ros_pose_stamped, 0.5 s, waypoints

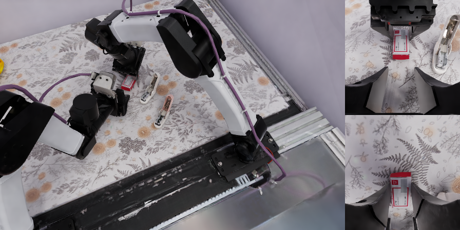R 414 -93 22, 30 -28 -91, -68 -73 0, 37. L 347 -29 28, 70 -67 -23, -69 -72 1, 49. Camera -124 -12 690, 43 -19 -88, -41 -91 0
right_pose: {position: {x: 0.4139, y: -0.0925, z: 0.0225}, orientation: {x: 0.910, y: -0.357, z: 0.196, w: 0.078}}
right_gripper: {position: 0.0367}
left_pose: {position: {x: 0.3469, y: -0.0293, z: 0.0282}, orientation: {x: 0.729, y: -0.289, z: 0.575, w: 0.232}}
left_gripper: {position: 0.0493}

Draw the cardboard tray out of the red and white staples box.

right_gripper: {position: 0.0349}
left_pose: {position: {x: 0.3524, y: -0.0342, z: 0.0285}, orientation: {x: 0.723, y: -0.285, z: 0.583, w: 0.237}}
left_gripper: {position: 0.0500}
